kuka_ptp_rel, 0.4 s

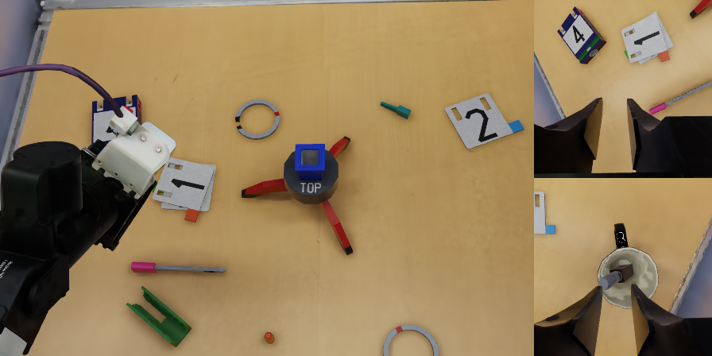R joints -22 110 100 -43 -28 -37, 469 -422 177, 66 25 -71, 41 -91 7, 32. L joints -12 58 52 -34 -2 29, 297 268 191, 76 -12 -64, -46 -80 -39, 28. Camera 2 -2 854, 43 12 -90, 6 -99 -10

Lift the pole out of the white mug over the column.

R: PTP_REL {A1 -0.58, A2 1.16, A3 -2.12, A4 2.90, A5 0.36, A6 0.93}
R: GRIP(31.3)
L: GRIP(28.7)
